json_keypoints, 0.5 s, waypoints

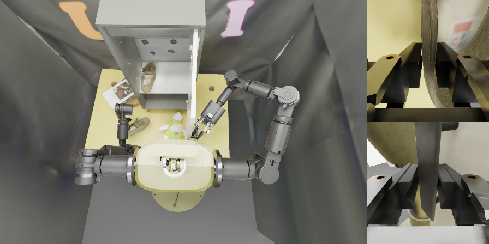R 171 -100 520, -78 57 -26, 59 80 0, 20. L 324 415 84, -10 11 -99, -75 -66 0, 14. Camera -47 -27 1421, 31 -1 -95, 2 -100 1
{"right": {"points": [263.6, -168.8, 552.1, 158.5, -116.2, 520.4, 182.6, -83.7, 520.5]}, "left": {"points": [335.3, 402.2, 202.5, 311.1, 404.4, 83.8, 336.3, 426.6, 83.9]}}

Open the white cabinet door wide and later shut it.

{"right": {"points": [265.6, -173.2, 552.3, 160.6, -121.2, 520.4, 181.5, -91.6, 520.5]}, "left": {"points": [334.7, 402.4, 202.6, 316.3, 408.7, 83.7, 331.2, 422.1, 83.8]}}
